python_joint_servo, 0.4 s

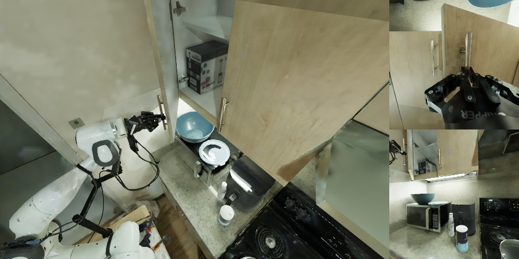R joints -27 -68 44 -129 6 154 37, 409 294 718, 99 -13 -9, 13 99 -1, 13. Camera 201 -239 1208, 41 55 -72, 80 -60 0
arm.servo_j([-0.473, -1.190, 0.774, -2.250, 0.099, 2.693, 0.637])
arm.gripper.move(0.013)

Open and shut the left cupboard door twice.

arm.servo_j([-0.445, -1.202, 0.759, -2.258, 0.097, 2.678, 0.633])
arm.gripper.move(0.066)
